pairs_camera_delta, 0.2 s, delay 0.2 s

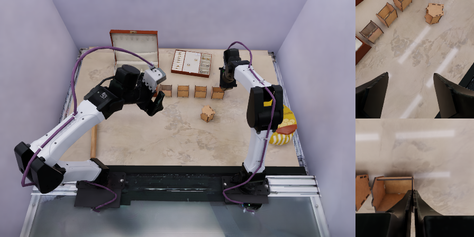R 231 -154 1102, 1 2 100, 100 4 -1, 2. L -84 -69 840, 62 -14 77, 62 68 -38, 69. Camera 960, 2 -47 -88

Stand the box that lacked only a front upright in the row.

R: position x=+1 y=+2 z=+8 rotation rx=+0.5 ry=+0.8 rz=-0.2 grip=-2 | L: position x=+0 y=+0 z=+0 grip=+1
